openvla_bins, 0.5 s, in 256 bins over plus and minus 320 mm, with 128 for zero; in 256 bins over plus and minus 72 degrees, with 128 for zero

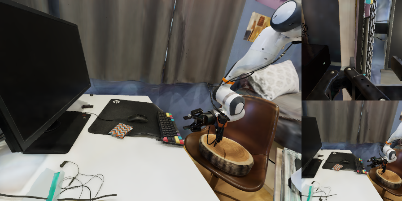R 188 124 727, -97 17 -15, -9 -90 -43, 62. Camera 398, 12 -92 -36

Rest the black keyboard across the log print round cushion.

128 130 128 127 129 130 180
